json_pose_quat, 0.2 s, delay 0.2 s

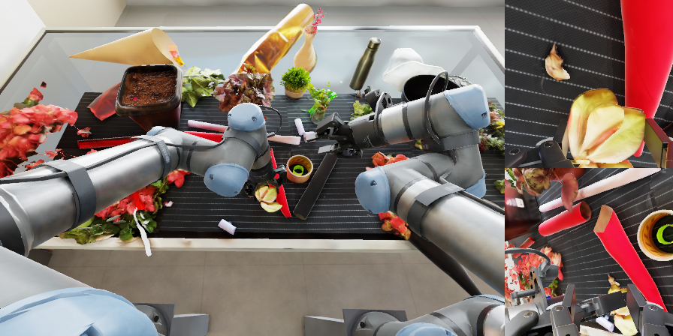R 450 -144 228, 25 67 -70, -24 -66 -71, 49. L 380 -18 61, -13 -18 -98, 30 -94 13, 66. Camera 74 9 744, 50 2 -86, 3 -100 -1
{"right": {"position": [0.450, -0.144, 0.228], "rotation": [0.379, -0.909, 0.161, -0.070], "gripper": 0.049}, "left": {"position": [0.380, -0.018, 0.061], "rotation": [0.078, 0.983, 0.149, -0.076], "gripper": 0.066}}

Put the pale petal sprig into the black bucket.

{"right": {"gripper": 0.048}, "left": {"position": [0.438, -0.063, 0.115], "rotation": [0.187, 0.851, 0.427, -0.240], "gripper": 0.054}}
